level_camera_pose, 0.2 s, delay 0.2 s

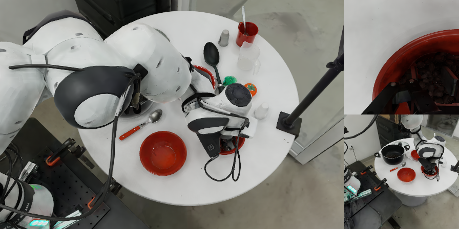R 168 927 367, 0 100 2, -44 -1 90, 39. Camera 950, 0 89 46, 100 0 0
R542732342500600502456499590039

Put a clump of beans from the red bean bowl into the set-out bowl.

R542732342498600505456494590039
